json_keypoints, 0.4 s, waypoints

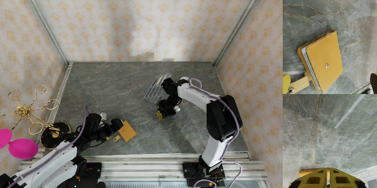R 262 -99 63, -23 37 -90, -86 -50 2, 0. L 192 135 61, 44 -60 -67, 26 -63 73, 91. Camera -100 21 829, 56 -2 -83, 0 -100 2
{"right": {"points": [290.1, -143.2, 170.5, 270.9, -93.7, 62.5, 253.6, -103.7, 62.8]}, "left": {"points": [139.8, 206.8, 141.6, 206.6, 99.8, 101.7, 178.1, 170.1, 20.4]}}

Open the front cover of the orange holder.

{"right": {"points": [290.0, -143.5, 170.4, 270.7, -93.8, 62.5, 253.4, -103.8, 62.8]}, "left": {"points": [147.6, 209.9, 140.6, 227.0, 108.2, 110.5, 183.8, 162.7, 22.2]}}
